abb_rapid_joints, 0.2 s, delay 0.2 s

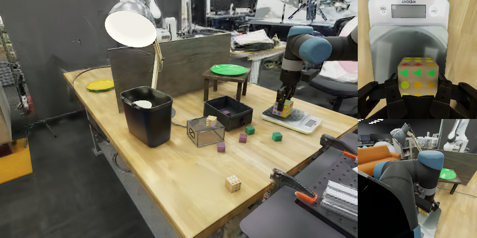R joints -222 -57 108 -141 -90 132, 521 -288 68, 0 0 -100, -11 99 0, 52. Camera 136 555 466, 69 -53 -48, -62 -79 -2
MoveAbsJ [-221.9,-56.6,107.8,-141.2,-90.1,131.7], vmax, fine, tool0;
g_MoveTo 52.3;

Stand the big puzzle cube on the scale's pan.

MoveAbsJ [-221.9,-57.1,108.0,-141.0,-90.1,131.9], vmax, fine, tool0;
g_MoveTo 75.0;
